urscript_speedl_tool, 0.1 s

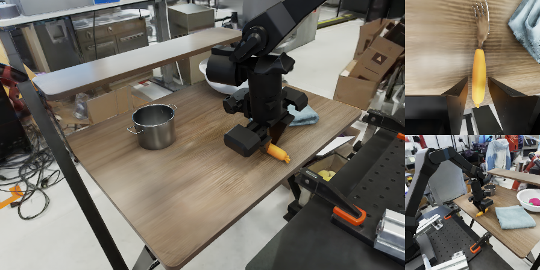R 128 359 461, 17 98 14, 74 -22 63, 29. Camera 380, -2 58 81, 100 3 0

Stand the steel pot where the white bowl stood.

speedl(in_tool([0.138, -0.042, -0.139, 0.18, 0.44, -0.06]), a=5)
rq_move(152)
